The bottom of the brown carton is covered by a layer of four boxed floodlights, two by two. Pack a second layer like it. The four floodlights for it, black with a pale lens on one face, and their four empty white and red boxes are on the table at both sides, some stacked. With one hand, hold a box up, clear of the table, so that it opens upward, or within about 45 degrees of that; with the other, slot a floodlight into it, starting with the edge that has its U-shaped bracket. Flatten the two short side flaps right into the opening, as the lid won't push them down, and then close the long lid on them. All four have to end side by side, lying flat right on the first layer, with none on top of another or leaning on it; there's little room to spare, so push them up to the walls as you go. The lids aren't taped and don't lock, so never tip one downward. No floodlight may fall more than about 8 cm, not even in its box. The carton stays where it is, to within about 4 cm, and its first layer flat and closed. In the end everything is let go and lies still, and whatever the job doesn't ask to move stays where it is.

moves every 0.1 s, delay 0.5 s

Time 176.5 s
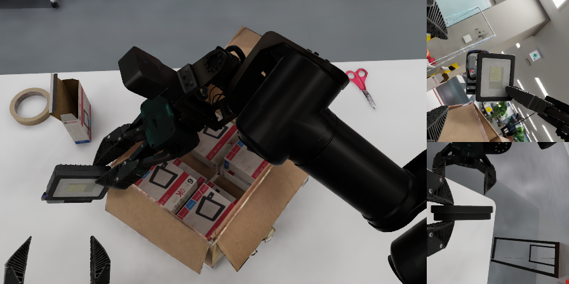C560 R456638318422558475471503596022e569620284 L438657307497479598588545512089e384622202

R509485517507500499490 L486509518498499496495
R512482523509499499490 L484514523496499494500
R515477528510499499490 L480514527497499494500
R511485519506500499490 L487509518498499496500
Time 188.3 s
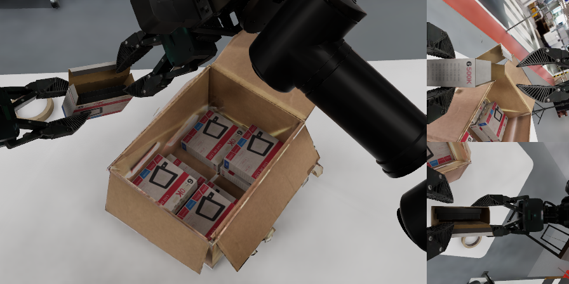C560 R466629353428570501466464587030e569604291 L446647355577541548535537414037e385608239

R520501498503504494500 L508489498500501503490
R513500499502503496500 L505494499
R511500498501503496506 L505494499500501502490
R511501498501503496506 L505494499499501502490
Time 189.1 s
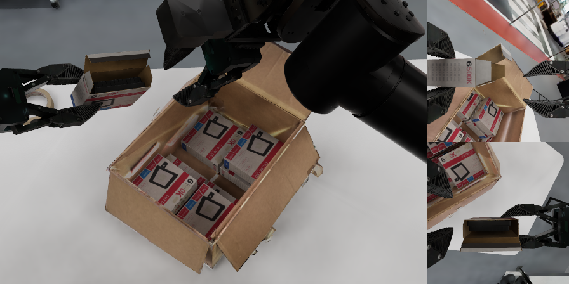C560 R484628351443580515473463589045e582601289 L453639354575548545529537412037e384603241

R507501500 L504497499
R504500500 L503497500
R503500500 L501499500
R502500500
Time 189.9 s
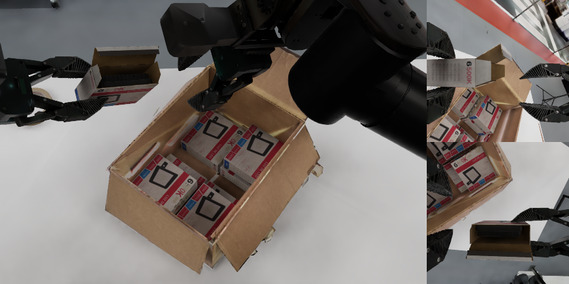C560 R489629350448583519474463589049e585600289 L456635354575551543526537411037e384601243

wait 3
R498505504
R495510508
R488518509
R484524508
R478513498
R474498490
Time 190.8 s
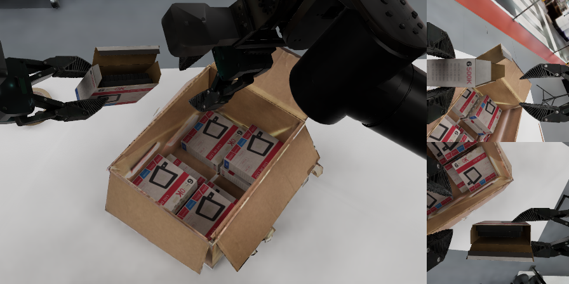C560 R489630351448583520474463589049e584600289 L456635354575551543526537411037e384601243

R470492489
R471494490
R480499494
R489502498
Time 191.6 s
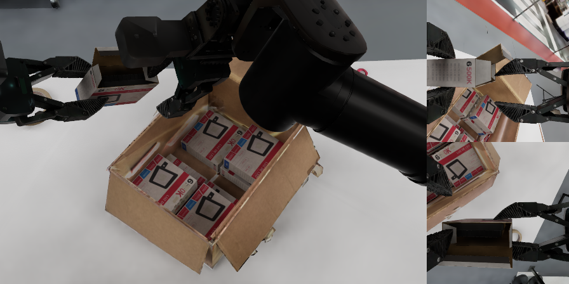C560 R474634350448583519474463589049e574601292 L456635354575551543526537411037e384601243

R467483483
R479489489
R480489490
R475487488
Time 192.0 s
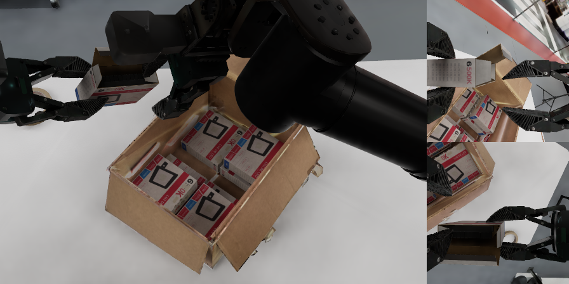C560 R474626346448583520475463590049e572598293 L456635354575551543526537411037e384601243

R467482483
R479489490
R484505500
R485520507
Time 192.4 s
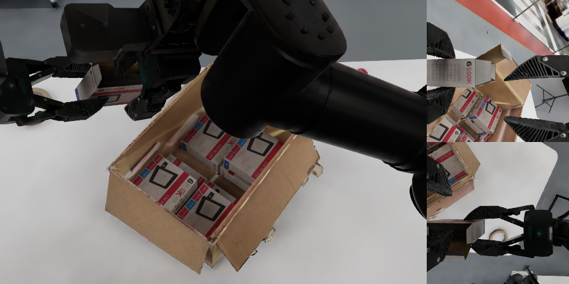C560 R466621341448583520475463590049e565594295 L456635354575551543526537411037e384601243

R499522507
R515518508
R521517512
R517518511
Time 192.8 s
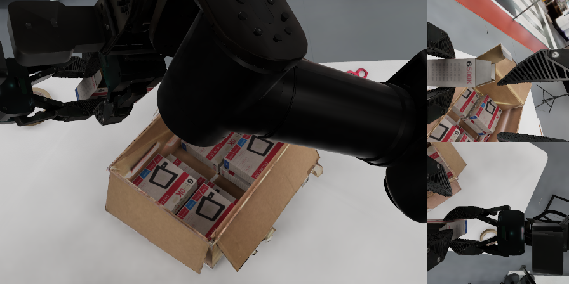C560 R456617338448583520475462589049e558591296 L456635354575551543526537411037e384601243

R509514507
R502509503
R513486495
R528466490
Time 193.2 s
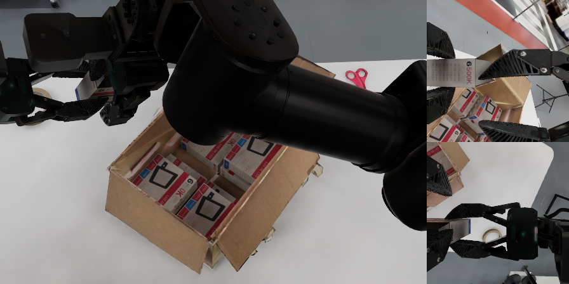C560 R459624342448583520474463589049e560595295 L457635354575551543526537411037e384601243

R524459511
R513468528
R507485528
R501494519
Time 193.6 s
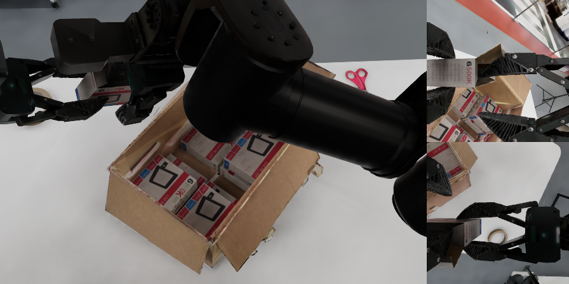C560 R464627342449584518474464590049e564596295 L457635354575551543526537411037e384601243

R498499512
R498499510
R498500507
R498500506
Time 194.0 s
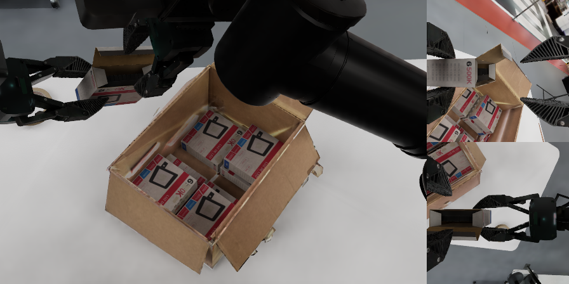C560 R471615350448583520474463589049e568590295 L457635354575551543526537411037e384601243

R498500506
R498500506
R497500506
R497500503
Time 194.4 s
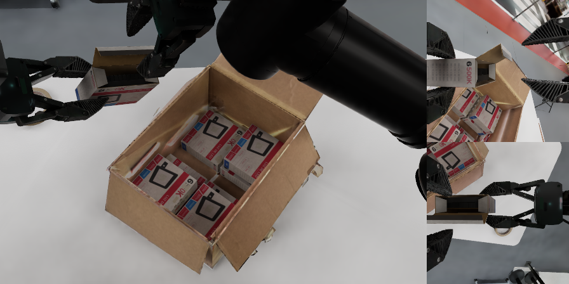C560 R471615355448583520474463589049e566589296 L457635354575551543526537411037e384601243

R498500500
R498500498
R498500498
R498500499e499495501
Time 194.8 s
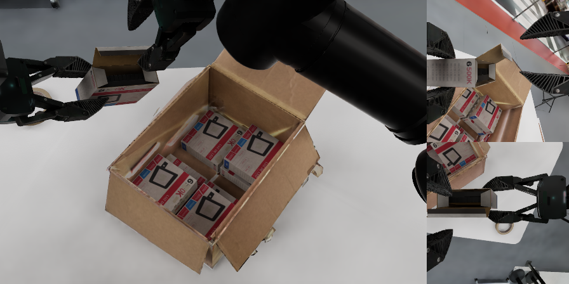C560 R471615358448583520474463589049e565588296 L457635354575551543526537411037e384601243

R498500499e499495501
hold
hold
hold
hold
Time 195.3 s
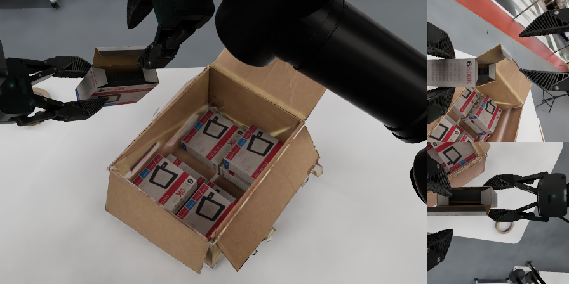C560 R470615358448583519474463589049e565588296 L457635354575551543526537411037e384601243

R497504501
R495508502
R490516502
R487521502499500499500
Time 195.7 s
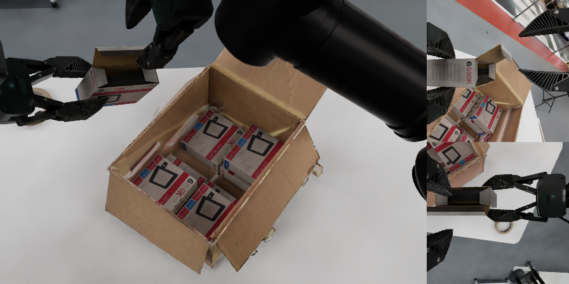C560 R470615358448583519474463589049e565587296 L457635354575551543526537411037e384601243

R494517490
R502510479
R507506477
R507505479
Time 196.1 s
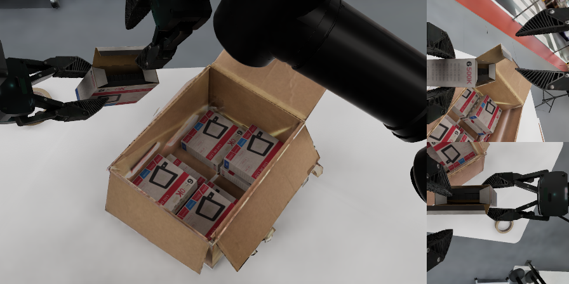C560 R469617359448583520475462589049e564588296 L457635354575551543526537411037e384601243

R503508481
R501511485
R500510488
R498509494
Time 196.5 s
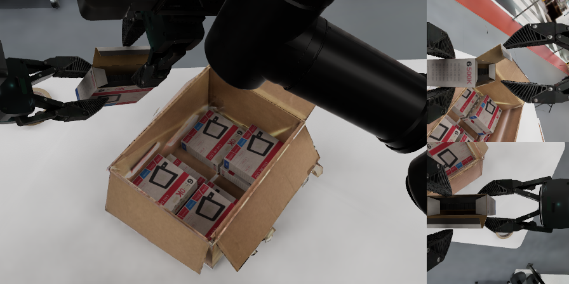C560 R469622353449584519475464590049e565592295 L457635354575551543526537411037e384601243

R496509498
R496509498
R495508498
R496506498
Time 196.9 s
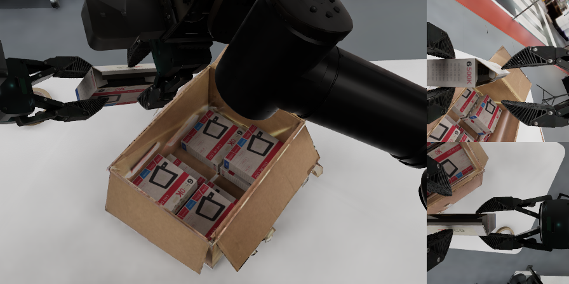C560 R470626347449584519474464590049e569595294 L457635354575551543526537411037e384601243

R496506499
R495507500
R496505499
R497503499
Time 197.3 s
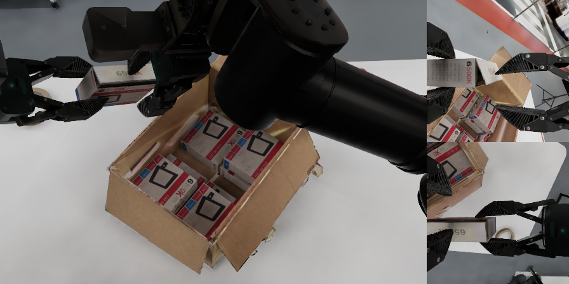C560 R469628347449584520475464590049e569596294 L457635354575551543526537411037e384601243

R498502499
R498502498
R498502498
R498502498
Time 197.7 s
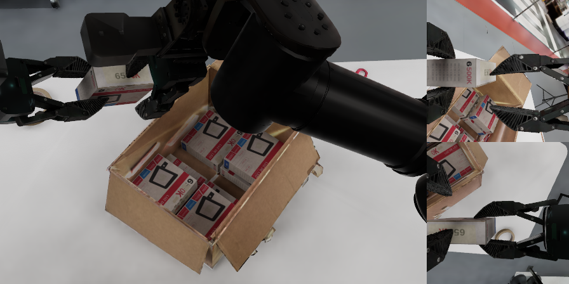C560 R468630347449584520475463590049e568597294 L456635354575551543526537411037e384601243

R498502498
R499502498
R499502498
R499501499
R499501499
R502496497
R506490496
R515480495
R523471497
R518477500 L498501501
R522487502502500502500 L500501501501500502490
R532494501501500503500 L501501500
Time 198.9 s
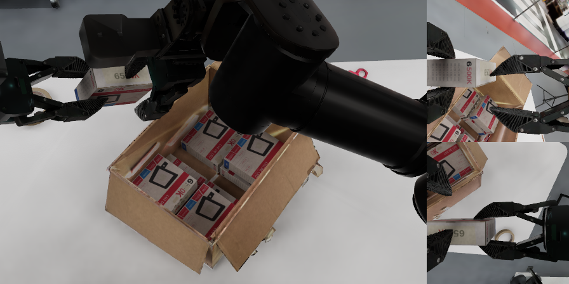C560 R469630346449584518474465590050e569596294 L457635354575551543526537411037e384601243

R537495503501501504500 L503500499501501502490
R536498502501501504500 L506501500502501504490
R537500503501501503500 L511500501504502506490
R539501503500501503500 L514499500504502506490
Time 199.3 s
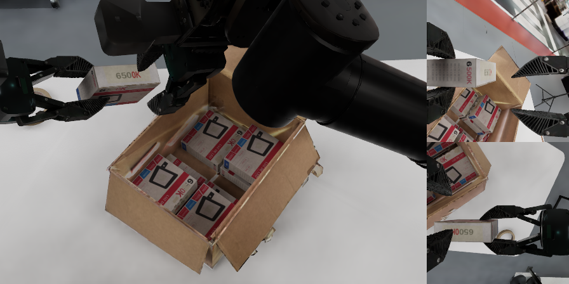C560 R476622344448583518473463589050e576595293 L457635354574551543526537411037e384601243

R527499503 L509499499503501504490
R528500504501501503500 L511499499504502506490
R532500502501500504500 L515500501505503509490
R541502504501502503500 L521497500506504510490
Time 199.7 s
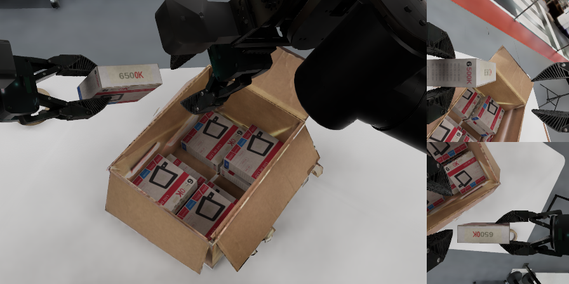C560 R490622345444581519475462589050e588598288 L459635354572554544522542412037e384601244

R528500503 L514498500505502506490
R528500503501501502500 L515499500506502507490
R533500502501500503500 L517502501507503511490
R537501505500502503500 L523499499507504510490
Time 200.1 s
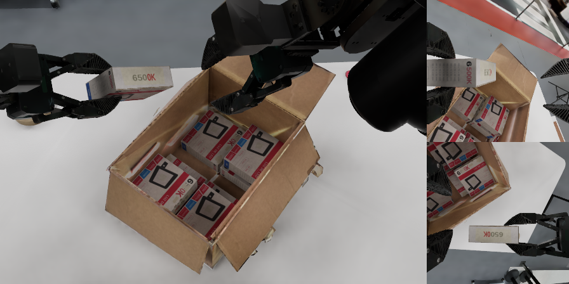C560 R502623346440578518476461589050e598600281 L464634354568558545515548414037e385600246

R526500504e512503485 L524500500508504512490
R518500503501501501500e507504490 L527502501510504515490
R510499502 L533502499511505516490
R506498502 L532503500511505516490
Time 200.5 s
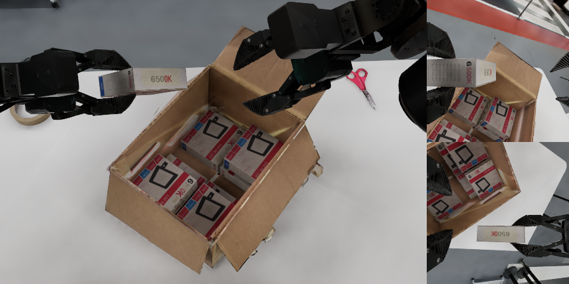C560 R513624346437576519477459589050e607601274 L471634355562562548506557418037e388598250

R502497501 L529504500510505515490
R502497501 L524504499508505513490e519498517
R502497501 L518503500506503510490e516500512
R502497502 L514503501505502508490
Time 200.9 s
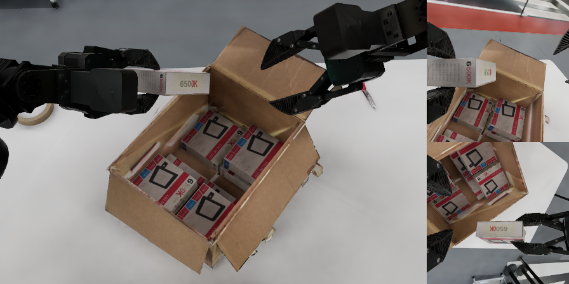C560 R521625347436574519479459589050e611602270 L481634356551567554489567427037e393596256

R502498501 L512502500505502507490
R501498501 L510502500504502506490
L508502500503501505490
L506501502503500505490
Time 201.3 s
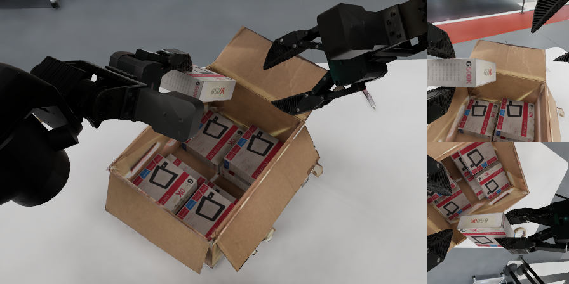C560 R521625347436574519479459589050e612602269 L492635357542569559471571436037e400594264

L504501502503501504490
L505501501503501504490
L504501502503500504490
L505500501502501503490
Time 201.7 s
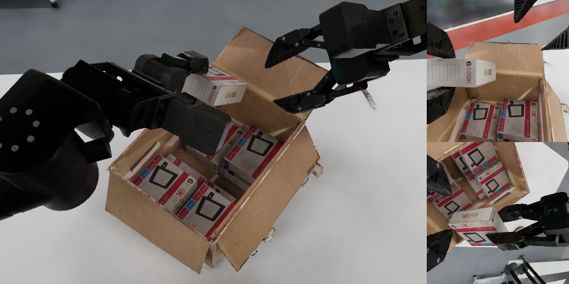C560 R521624347436574520479459589050e612601269 L496636357537570561464572441037e404593267

hold
L498500502
L498500502
L498500502
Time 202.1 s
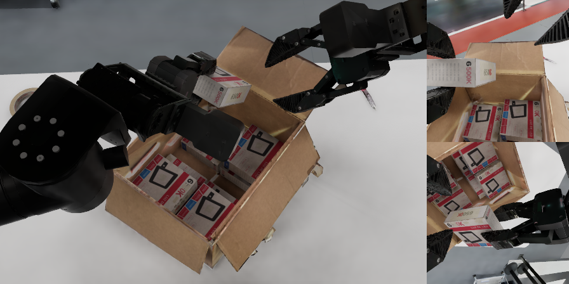C560 R521624347436574520479459589050e612601269 L499636357534569564459572444037e406592269

L498500501
hold
hold
hold
hold
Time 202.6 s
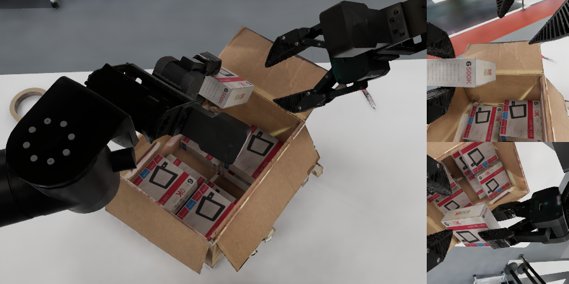C560 R521624347436574520479459589050e612601269 L499636357534569564458572445037e407592269

L500507501
L501513502
L501527504
L502535505
L500532503
L501531503
L502534505
L501536504
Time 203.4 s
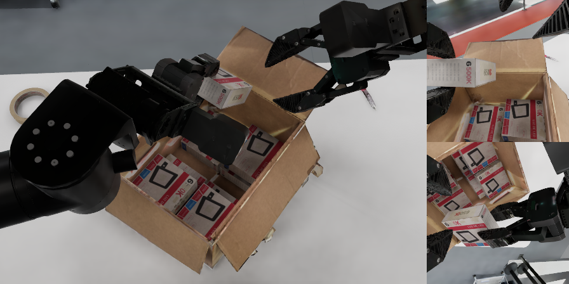C560 R521624347436574520479459589050e612601269 L499640359534568565458572446037e408594269

L501535504
L502536505
L501526501
L500522501
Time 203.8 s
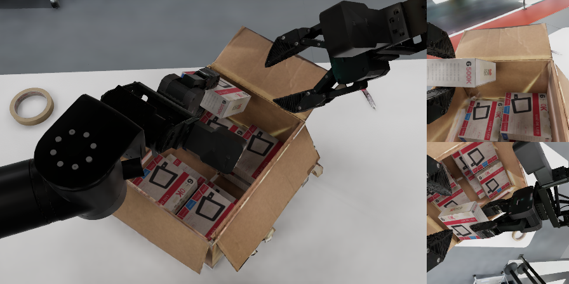C560 R521624347436574520479459589050e612601269 L499653361534569564458572445037e410599269

L502522503
L499528501
L497528501
L497525502e504514495
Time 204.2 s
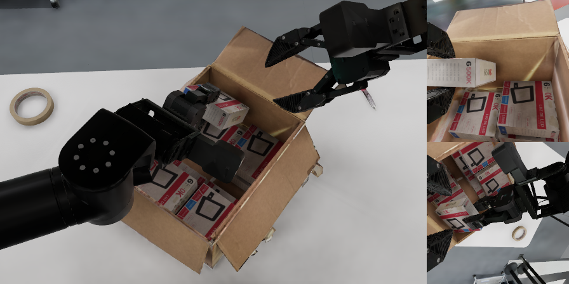C560 R521624347436574520479459589050e612601269 L499666363533569564457571444037e413604269

L497524501e504514495
L497516501499499499514
L498507501
L499503502500500499521
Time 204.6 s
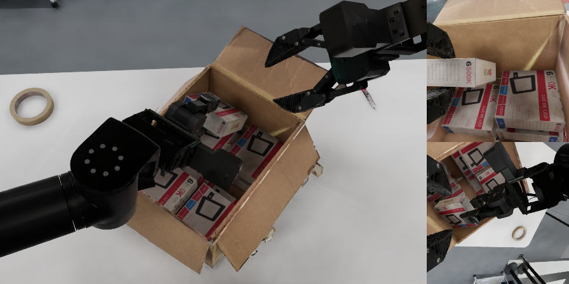C560 R521624347436574520479459589050e612601269 L499674364534569564458572445037e415608268

L500504500499500500515
L499506499498500501527
L501507498497500502521
L499512497491500506515
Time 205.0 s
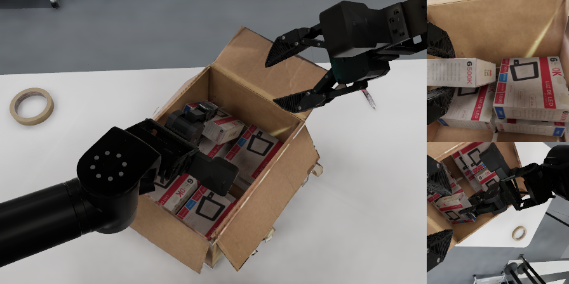C560 R521624347436574520479459589050e612601269 L498680365534569564458572445045e416611267

L499517496486500510506
L496514496487500511500
L494513493487500511500
L491510490491499507500
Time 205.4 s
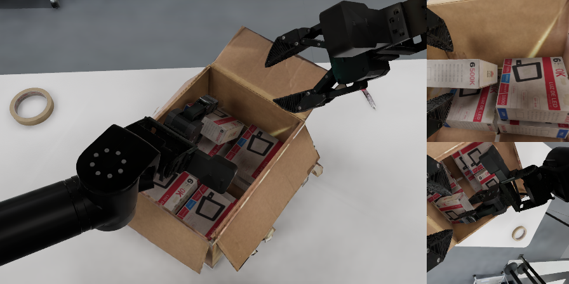C560 R521624347436574520479459589050e612601269 L498681365533570563457571444072e418610269

L489508488495499503500
L490508485497500501500
L494507486
L501505495
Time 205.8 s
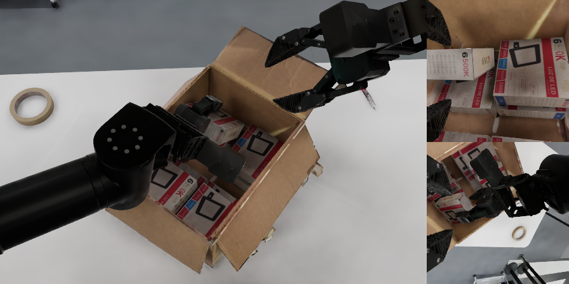C560 R521624347436574520479459589050e612601269 L497686363522585547448551432078e423607272

L508505504
L509503509
L509501511
L509500513
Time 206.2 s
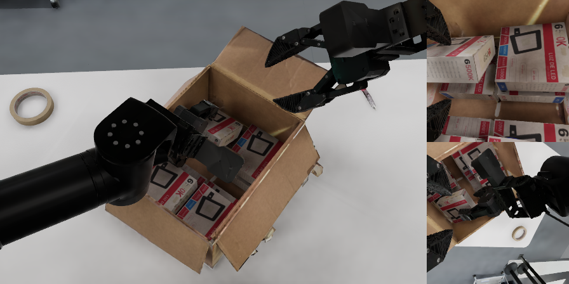C560 R521624347436574520479459589050e612601269 L494687359519587545447548430078e424606273

L509500513
L504487499500500500494
L499473485500500500494
L499464478500500499495e474493496
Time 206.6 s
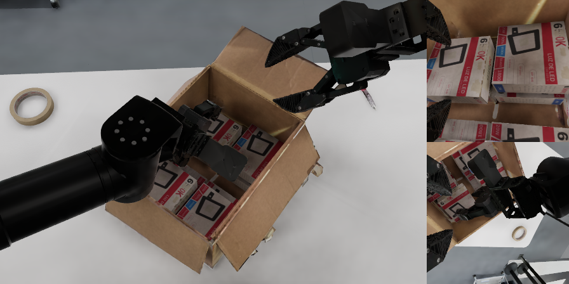C560 R521624347436574520479459589050e612601269 L496689362519588544446546430078e427606274

L499462476e475493495
L500457475
L498452475
L498448476501501500505
